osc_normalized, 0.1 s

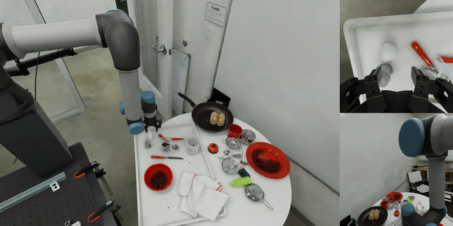R 518 -35 121, -1 0 -100, 85 -52 -1, 52. Camera 175 -684 1019, 42 56 -71, 80 -60 0

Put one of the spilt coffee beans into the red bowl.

[0.025, -0.100, 0.071, 0.002, 0.003, -0.079, 0.38]
